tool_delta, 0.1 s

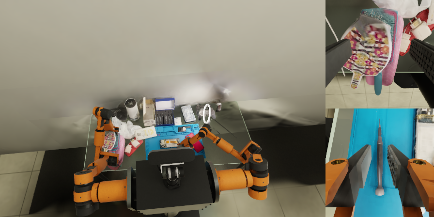R 66 1399 488, -50 86 -8, -17 0 99, 23. L -405 1234 570, 2 100 -1, 100 -2 7, 73. Camera 1440, -2 84 54, 100 3 0

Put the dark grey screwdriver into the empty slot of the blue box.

R498500502500500500502 L500500500
